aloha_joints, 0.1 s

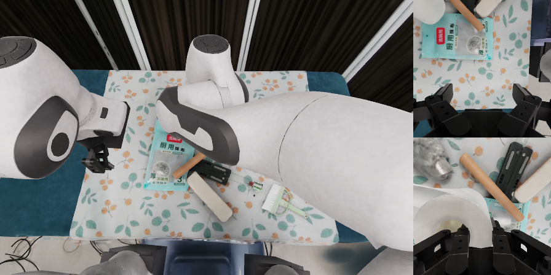R joints 15 8 17 -125 9 133 69, 455 61 184, -8 14 -99, -100 -3 8, 22. L joints 0 -41 1 -155 0 112 44, 323 248 297, -2 -2 -100, -100 -2 2, 85. Camera 150 -3 831, 39 3 -92, 8 -100 0
[-0.007, -0.713, 0.019, -2.697, -0.007, 1.960, 0.772, 1.00, 0.262, 0.146, 0.290, -2.187, 0.164, 2.323, 1.200, 0.26]

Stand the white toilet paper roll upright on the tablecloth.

[-0.007, -0.713, 0.019, -2.697, -0.007, 1.960, 0.772, 1.00, 0.260, 0.159, 0.292, -2.170, 0.181, 2.316, 1.181, 0.00]
